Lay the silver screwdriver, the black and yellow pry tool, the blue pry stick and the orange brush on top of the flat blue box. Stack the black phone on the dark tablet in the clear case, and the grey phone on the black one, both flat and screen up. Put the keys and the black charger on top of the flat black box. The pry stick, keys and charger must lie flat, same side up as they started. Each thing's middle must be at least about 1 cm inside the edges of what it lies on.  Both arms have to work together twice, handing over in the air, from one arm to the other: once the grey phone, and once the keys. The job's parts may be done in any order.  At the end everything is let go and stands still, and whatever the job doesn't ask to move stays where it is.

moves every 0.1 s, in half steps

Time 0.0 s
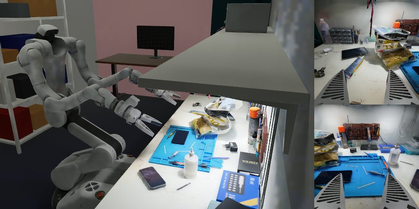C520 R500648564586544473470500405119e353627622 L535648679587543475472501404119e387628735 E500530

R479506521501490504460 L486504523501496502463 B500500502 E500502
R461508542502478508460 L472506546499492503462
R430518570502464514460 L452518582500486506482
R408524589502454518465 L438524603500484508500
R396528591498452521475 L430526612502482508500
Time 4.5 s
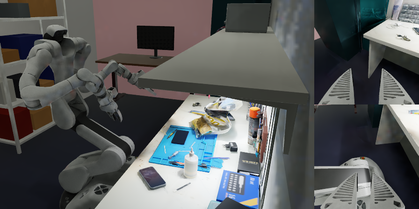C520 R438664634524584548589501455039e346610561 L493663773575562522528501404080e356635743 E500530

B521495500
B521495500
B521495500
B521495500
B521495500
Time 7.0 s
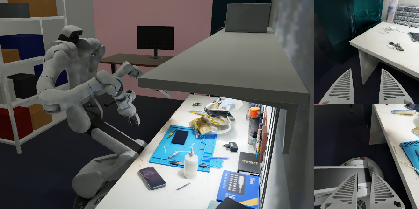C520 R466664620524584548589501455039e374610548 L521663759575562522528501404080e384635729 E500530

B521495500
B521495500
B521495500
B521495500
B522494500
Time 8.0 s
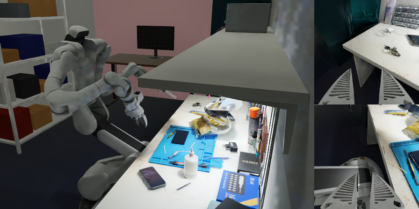C520 R477664614524584548589501455039e386610542 L532663754575562522528501404080e396635723 E500530

B521495500
B521495500
B521495500
B521495500
B522495500
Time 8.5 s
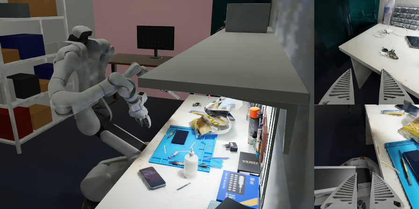C520 R483664611524584548589501455039e391610539 L538663751575562522528501404080e401635720 E500530

B522494500
B522494500
B521494500
B521495500
B521495500
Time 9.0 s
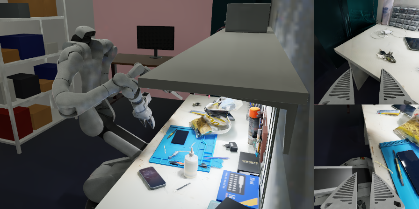C520 R489664609524584548589501455039e397610536 L544663748575562522528501404080e407635717 E500530

B521495500
B521495500
B521495500
B521495500
B521495500
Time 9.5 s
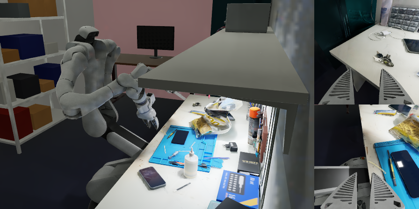C520 R494664606524584548589501455039e402610534 L549663745575562522528501404080e412635715 E500530

B522495500
B522495500
B522495500
B521494500
B521494500
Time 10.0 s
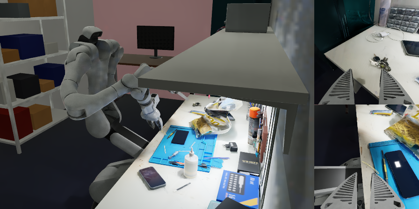C520 R500664603524584548589501455039e408610531 L555663743575562522528501404080e418635712 E500530

B521494500
B521495500
B521495500
B521495500
B521495500
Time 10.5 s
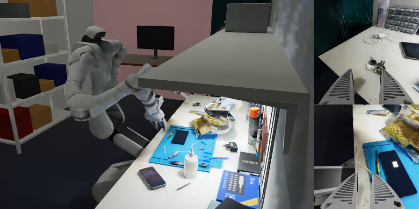C520 R506664600524584548589501455039e414610528 L561663740575562522528501404080e424635709 E500530

B521495500
B521495500
B522495501
B522495500
B522495500
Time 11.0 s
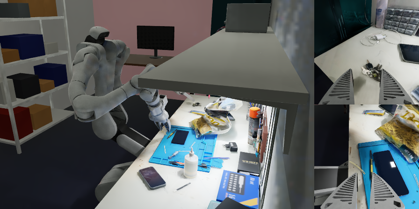C520 R511664597524584548589501455039e419610525 L566663737575562522528501404080e429635706 E500530

B521494500
B521494500
B516495500
B511496500
B507497500
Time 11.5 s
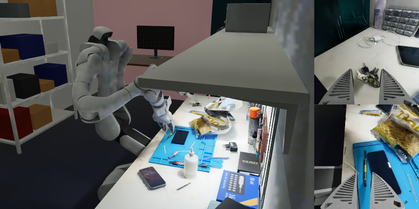C520 R516664595524584548589501455039e424610523 L571663735575562522528501404080e434635704 E500530

hold
hold
hold
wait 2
R499506504500502500484
R500510506500502500484
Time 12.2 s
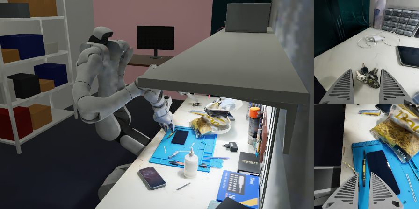C520 R517664595524584548589500454026e424610523 L571663734575562522528501404080e435635704 E500530

R498512507500500500493
R498514507
R500514508
R500512508
R500512508
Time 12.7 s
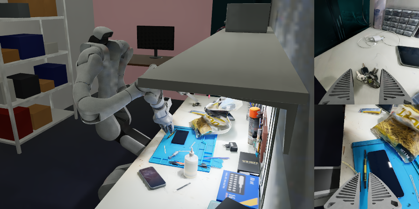C520 R516667596524584548589500454021e424612524 L571663734575562522528501404080e435635704 E500530

R500514508
R500514506
R500514506e499496496
R499514504e499496496
R502510499
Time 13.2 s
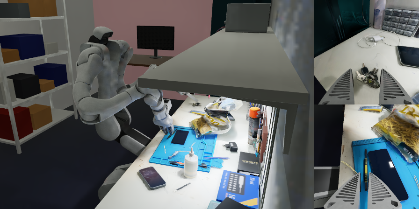C520 R516670598524584548589500454021e424612524 L571663734575562522528501404080e435635704 E500530

R501510502
R499510503
R498510501
R500508500
R500506500
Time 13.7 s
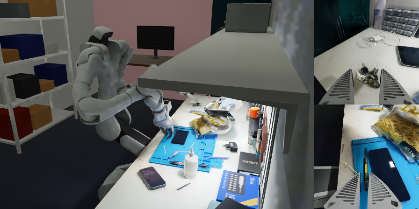C520 R516672598524584548589500455021e423612524 L571663734575562522528501404080e435635704 E500530

R500506500
R500506500
R500508500
R500508500
R500500500
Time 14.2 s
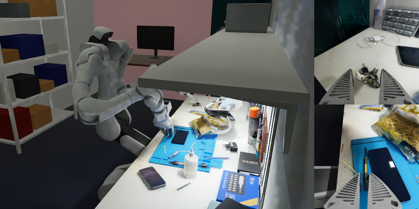C520 R517672598524584548589500455022e423612524 L571663734575562522528501404080e435635704 E500530

hold
hold
hold
R500502500500500500478
R500502500500500500478
R500500500500500500492
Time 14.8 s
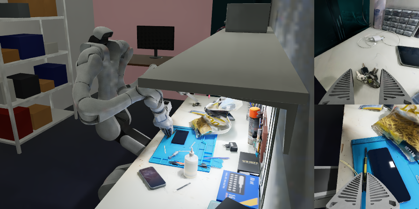C520 R517672598524584548589500455009e423612524 L571663734575562522528501404080e435635704 E500530

R500500500500500500492
R500500500500500500492
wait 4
R500476500
R500450500
R518424471500508500492
R534416441500518500492
R552444411500526500492
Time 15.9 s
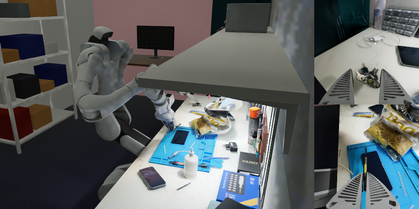C520 R522659589529584546585500447009e427608522 L571663734575562522528501404080e435635704 E500530

R557476394500530500492
R559490385501534502492
R557494388501534502492
R559492387503532501492e508480487
R562488389502532499492e515478487
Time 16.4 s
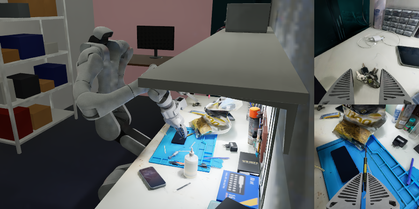C520 R537656561540584536566501425009e429605520 L571663734575562522528501404080e435635704 E500530

R568484381499534498492
R565482386500534500492
R566482387500534500492
R567484385499534498492
R561488387501534497492
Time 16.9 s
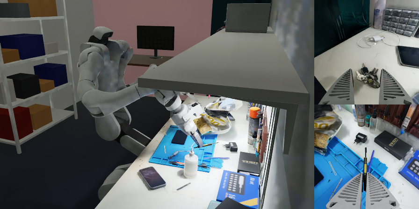C520 R553654530549584522541500409009e437602520 L571663734575562522528501404080e435635704 E500530

R556490384502534499492
R549492380500536500492e545476503
R544492379500536500492e543476503
R535494378502536499492
R528500376502538499492
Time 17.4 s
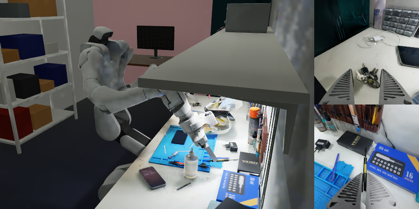C520 R563654498553585505509500400009e448598522 L571663734575562522527501404080e435635704 E500530

R522502376501540497492
R518500375501540497492
R514510391502534499492
R518510402501530497492
R515528441501520496492
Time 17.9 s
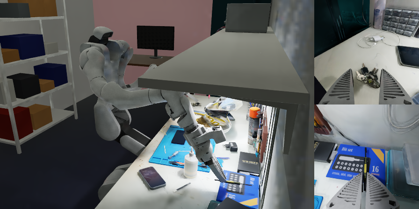C520 R566658469552585489479500402009e459593526 L571663734575562522527501404080e435635704 E500530

R512544479501508497492
R504544499
R502532499e494508500
R503516501499500498515
R501498496499502498515
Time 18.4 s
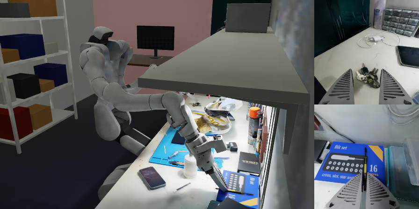C520 R567666467552584487476500403015e460594528 L571663734575562522527501404080e435635704 E500530

R501498502500500500513
R501498504
R503498503
R501498504
R501498504
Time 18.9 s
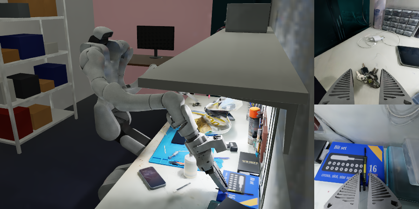C520 R567665467552584487476500403022e460594528 L571663734575562522527501404080e435635704 E500530

R501500504
hold
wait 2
R501474502
R501448502
R511446534498496494540
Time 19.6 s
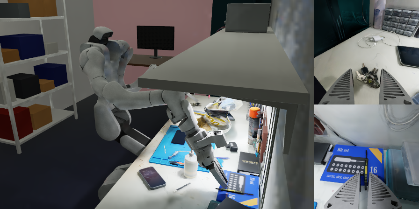C520 R568659469553584488477500403031e459594527 L571663734575562522527501404080e435635704 E500530

R519458567498494492540
R518486593498492492540
R521500607500490492527
R522512617500488492516
R522514619499488490505
